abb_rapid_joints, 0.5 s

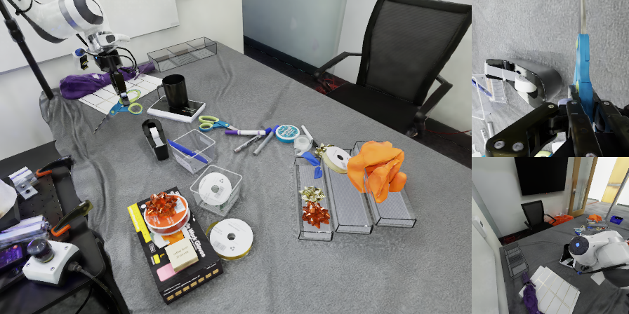R joints 39 27 -4 -121 -28 119 57, 432 193 111, -7 -57 -82, 2 82 -57, 13. Camera 266 -728 607, 40 62 -67, 81 -58 -5
MoveAbsJ [38.9,26.6,-3.5,-120.6,-28.1,119.2,56.6], vmax, fine, tool0;
g_MoveTo 12.5;

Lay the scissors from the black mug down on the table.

MoveAbsJ [40.6,35.5,-3.4,-115.0,-28.2,116.5,58.8], vmax, fine, tool0;
g_MoveTo 0.0;
